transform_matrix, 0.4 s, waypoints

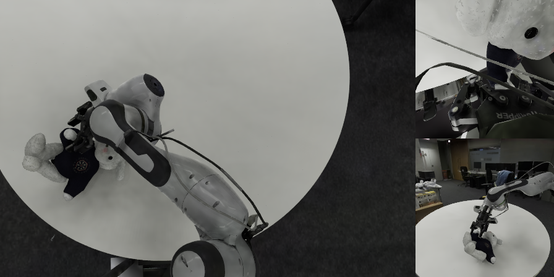R 593 227 114, -26 80 -55, -93 -5 36, 79. Camera 419 -162 1243, 13 0 -99, -4 -100 0
matrix: -0.260 -0.929 -0.262 0.593 -0.604 -0.055 0.795 0.227 -0.753 0.365 -0.547 0.114; gripper: 0.079

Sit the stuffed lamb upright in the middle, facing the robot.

matrix: -0.262 -0.928 -0.267 0.593 -0.604 -0.058 0.795 0.225 -0.753 0.369 -0.545 0.114; gripper: 0.078
